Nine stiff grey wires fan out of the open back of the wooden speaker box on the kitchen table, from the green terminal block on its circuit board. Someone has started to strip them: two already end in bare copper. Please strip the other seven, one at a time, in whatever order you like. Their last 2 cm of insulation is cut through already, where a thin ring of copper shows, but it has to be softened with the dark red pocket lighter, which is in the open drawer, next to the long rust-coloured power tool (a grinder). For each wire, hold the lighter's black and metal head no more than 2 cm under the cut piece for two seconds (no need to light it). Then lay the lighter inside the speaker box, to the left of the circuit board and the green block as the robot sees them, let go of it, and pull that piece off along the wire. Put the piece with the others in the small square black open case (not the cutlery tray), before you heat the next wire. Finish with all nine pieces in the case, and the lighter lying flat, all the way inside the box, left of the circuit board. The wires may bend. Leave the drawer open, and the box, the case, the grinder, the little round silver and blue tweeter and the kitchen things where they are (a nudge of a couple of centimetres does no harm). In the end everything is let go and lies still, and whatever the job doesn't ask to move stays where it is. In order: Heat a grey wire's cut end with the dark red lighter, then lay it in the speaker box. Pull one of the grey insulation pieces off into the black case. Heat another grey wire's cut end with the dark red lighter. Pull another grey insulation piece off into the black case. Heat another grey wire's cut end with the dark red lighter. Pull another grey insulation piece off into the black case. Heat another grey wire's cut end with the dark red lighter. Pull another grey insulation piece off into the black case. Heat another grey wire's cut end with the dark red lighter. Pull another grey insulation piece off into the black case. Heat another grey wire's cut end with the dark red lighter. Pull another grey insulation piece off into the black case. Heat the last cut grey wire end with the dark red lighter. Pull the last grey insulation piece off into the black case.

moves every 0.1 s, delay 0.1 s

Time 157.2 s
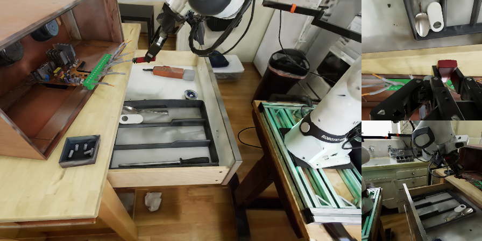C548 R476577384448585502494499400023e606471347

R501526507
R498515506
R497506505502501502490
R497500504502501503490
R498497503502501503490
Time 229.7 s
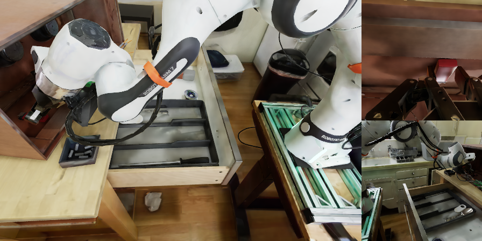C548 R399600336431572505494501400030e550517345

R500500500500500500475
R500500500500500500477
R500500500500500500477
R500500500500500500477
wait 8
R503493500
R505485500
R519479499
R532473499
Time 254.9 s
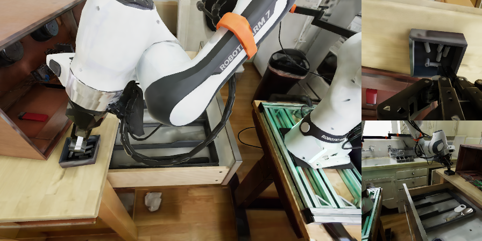C548 R441593307452587491519500402006e572488342

R492497500
R494498500
R496500500
hold
hold
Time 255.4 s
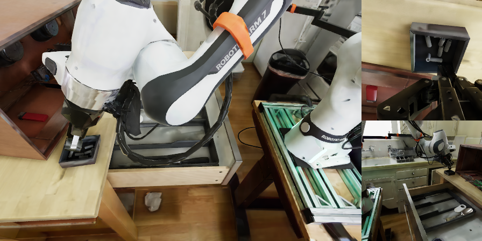C548 R439592307451586491519500402006e571488342

hold
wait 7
R502505501
R501511501
R501515500
R501517500
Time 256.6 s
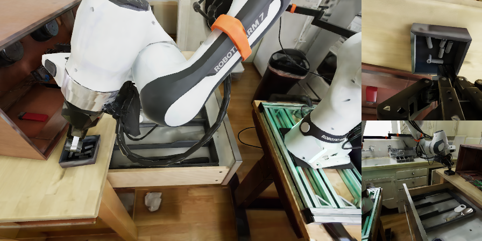C548 R439593307451587492519501402006e570489342

R500513499
R499507498
R498502498
R497500497498501502494
R498500498498501502514
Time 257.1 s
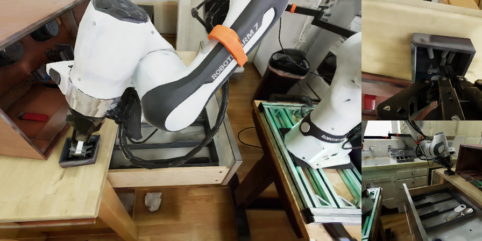C548 R440597308452587492519502402006e569490341

R499501499499500501508
R500501500499500501508
hold
hold
R502500501
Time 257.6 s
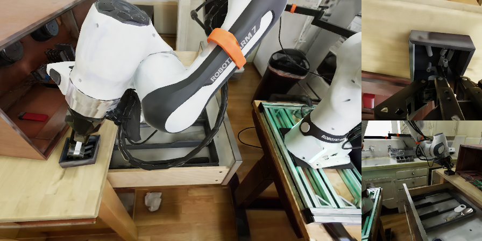C548 R439597307451587491519500402013e569490341

R502500501
R502500501
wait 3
R501489501
R501479501
R500466503500501500500
R500456505500502500500
R497462518500507503534
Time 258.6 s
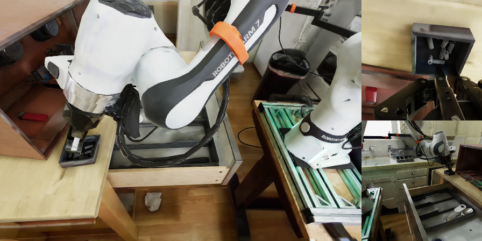C548 R438592308449585491518501402013e570489342

R494470529499511505534
R491486538499515507532
R489497542499516509522
R483505539499515510513
R478508534500514510500
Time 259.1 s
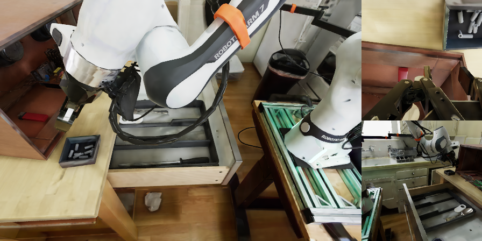C548 R434584321440580499503501400046e573486341

R472510530500512509500
R463512522500510507500
R455513516501507506500
R452512511501505505500
R456510507501503504500
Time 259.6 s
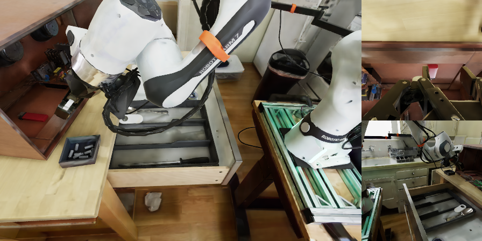C548 R426587333434575508488500401048e569491338

R460509503501502503500
R464507501501501503500
R467505501
R471505502
R474504502
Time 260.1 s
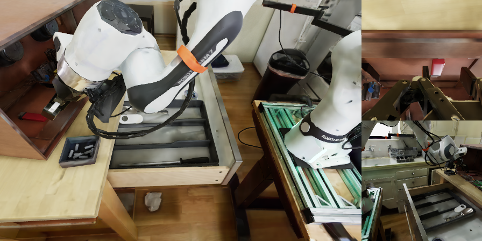C548 R417590335432572510487501401048e562498337

R479504500
R481504499
R482505499
R482505499
R483505499
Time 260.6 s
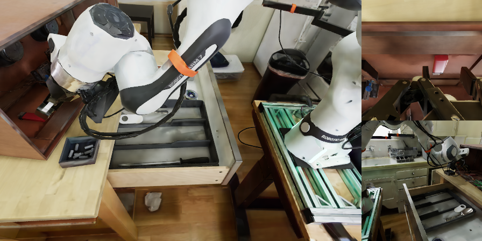C548 R412591336430571510486500401048e559502337

R486504499
R488503498
R491502498
R492502498
R493502498
